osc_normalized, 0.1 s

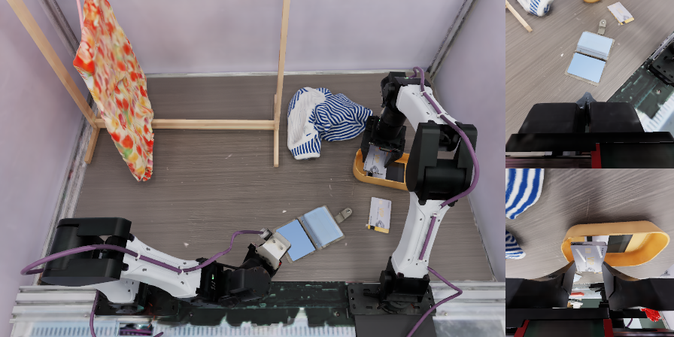R 363 -316 65, 0 1 -100, -31 -95 -1, 54. L 89 -30 58, 63 -61 -48, -70 -72 0, 0. Camera -172 0 960, 50 2 -87, 0 -100 -3

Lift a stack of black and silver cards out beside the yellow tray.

[0.002, -0.001, -0.001, 0.000, 0.000, 0.000, -0.15, 0.000, 0.000, 0.000, 0.000, 0.000, 0.000, 1.00]
